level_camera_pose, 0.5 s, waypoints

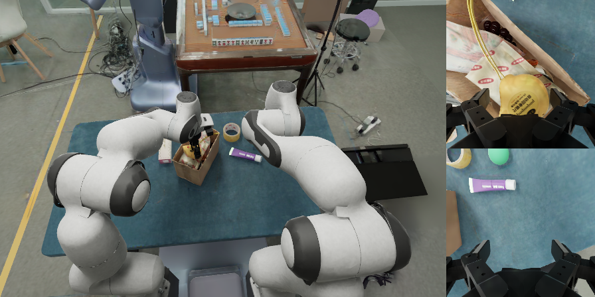R 182 862 576, 0 100 0, 93 0 -36, 85. L -120 975 645, 0 100 0, 32 0 -95, 85. Camera 1147, 1 83 55, 100 -1 0
R546715394500600500593500464085 L470744411500600500532500405085

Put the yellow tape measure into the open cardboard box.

L468719404499600500532500405085
